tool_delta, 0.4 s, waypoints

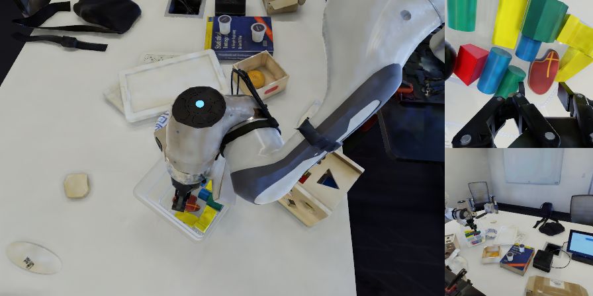R -102 600 174, -20 98 -6, -18 -10 -98, 49. Camera 647, -1 89 45, 100 1 0

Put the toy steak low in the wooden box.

R494505532498499496501
